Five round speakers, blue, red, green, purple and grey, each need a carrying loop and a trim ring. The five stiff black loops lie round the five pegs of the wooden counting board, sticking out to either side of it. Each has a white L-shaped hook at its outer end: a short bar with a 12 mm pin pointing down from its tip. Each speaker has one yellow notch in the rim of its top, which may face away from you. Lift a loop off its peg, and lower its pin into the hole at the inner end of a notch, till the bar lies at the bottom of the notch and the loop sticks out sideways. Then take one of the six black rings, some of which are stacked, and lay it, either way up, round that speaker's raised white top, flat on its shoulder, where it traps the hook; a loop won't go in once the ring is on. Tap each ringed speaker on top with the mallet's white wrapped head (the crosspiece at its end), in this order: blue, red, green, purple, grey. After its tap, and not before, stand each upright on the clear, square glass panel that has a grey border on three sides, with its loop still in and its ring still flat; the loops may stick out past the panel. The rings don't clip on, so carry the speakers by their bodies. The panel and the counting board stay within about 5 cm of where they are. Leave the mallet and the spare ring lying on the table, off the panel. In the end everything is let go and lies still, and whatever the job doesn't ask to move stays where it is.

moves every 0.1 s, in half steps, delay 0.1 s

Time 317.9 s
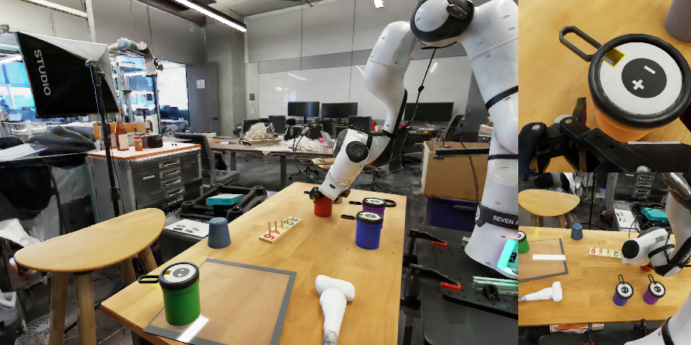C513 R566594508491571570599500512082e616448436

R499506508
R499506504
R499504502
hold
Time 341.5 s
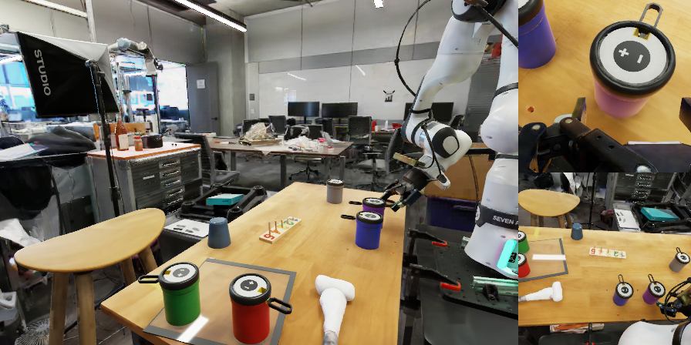C513 R612591479430572499498499600082e647437433

R465524497
R470518497
R471512497
R471508497
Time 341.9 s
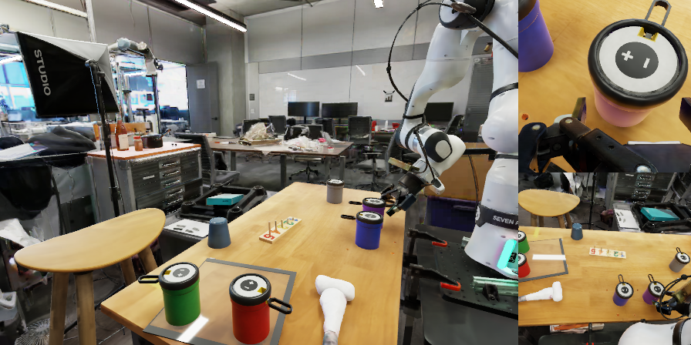C513 R610594479430572499497499600082e644439437

R470506497
R468506494
R468504494
R468504494
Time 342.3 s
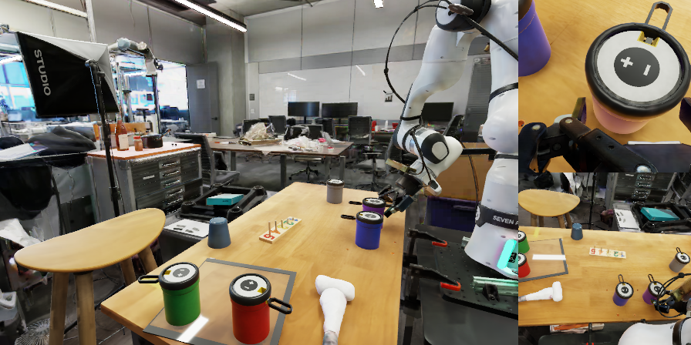C513 R607595479430571499497499600082e642439438

R470504495
R475504494
R481504494
R485502493
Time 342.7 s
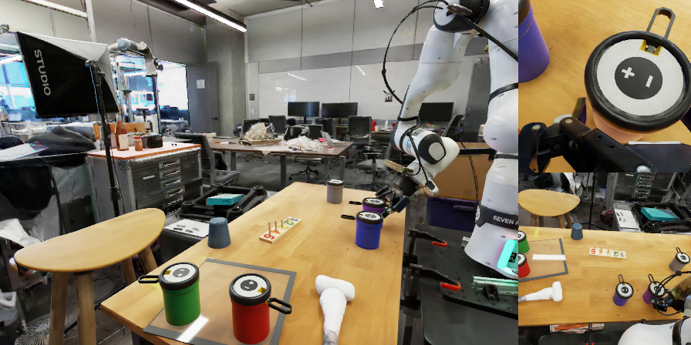C513 R605596479430571498497500600082e641440438

R487502494
R487500496
R487500496
R487500496
R491500495
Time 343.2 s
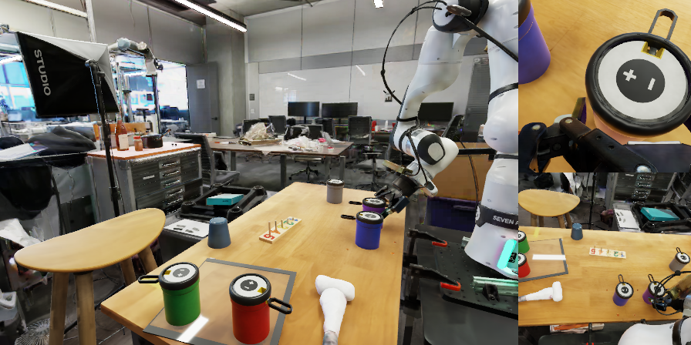C513 R604596479430571498496500600082e641440438

R495500496
hold
hold
hold
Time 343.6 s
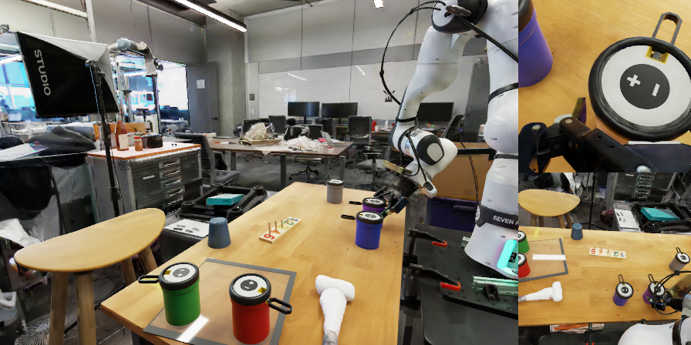C513 R604596478429571497496500600082e640440439

hold
R499498502500500500460
R499498502500500500460
R500498500500500500460
R500500500500500500460
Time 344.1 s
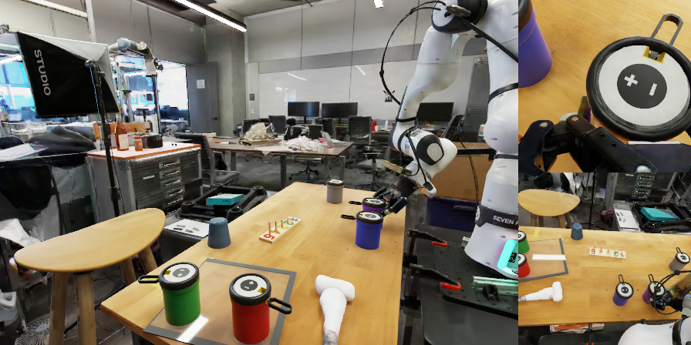C513 R604596479429571497496500600075e640440439

R500500500500500500460
R500500500500500500460
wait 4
R500486500
R500474500
R500444500
R500412500
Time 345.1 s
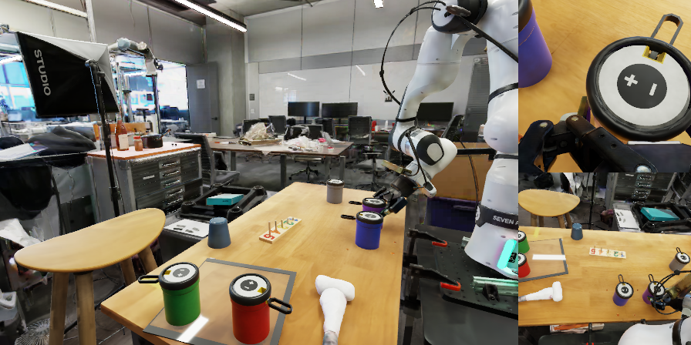C513 R604595479430571496495501600075e643438435

R500370500
R501336498
R480328477505492504490
R482364471507492504490
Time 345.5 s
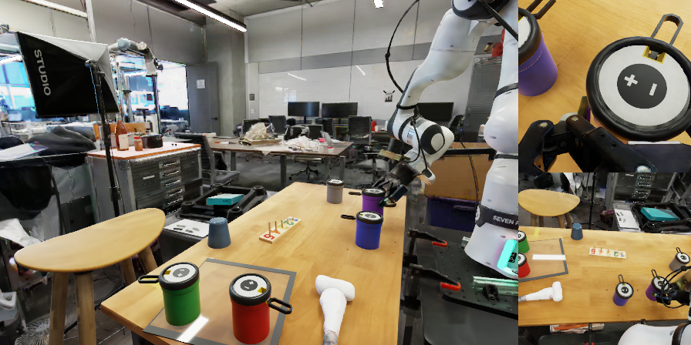C513 R603581480431572493492503600075e650434424

R468376454505482504490
R454416439504476501490
R438440432502472501490
R425458426501472503490
